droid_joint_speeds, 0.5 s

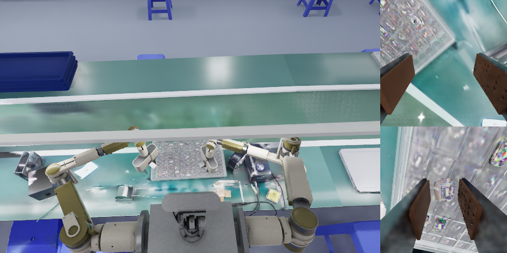R joints -22 76 -75 71 80 -49, 440 -120 36, -1 0 -100, 93 36 -1, 30. L joints 9 54 -98 99 -86 -113, 410 229 151, 0 0 -100, -77 64 0, 66. Camera -106 8 1372, 54 -2 -84, -4 -100 0

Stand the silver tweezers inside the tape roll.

[0.04, -0.01, -0.03, 0.04, 0.03, 0.02, 0.57, 0.00, 0.00, 0.00, 0.00, 0.00, 0.00, 0.21]
